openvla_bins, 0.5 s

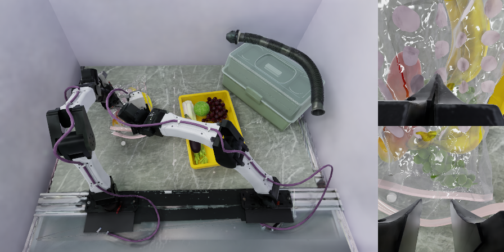R -201 -10 956, -34 -24 91, 90 -35 24, 39. L -307 -99 1043, 26 -5 96, 84 -48 -25, 0. Camera 942, 1 -51 -86

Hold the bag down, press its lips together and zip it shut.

129 133 138 128 129 129 116 128 128 128 128 128 128 0
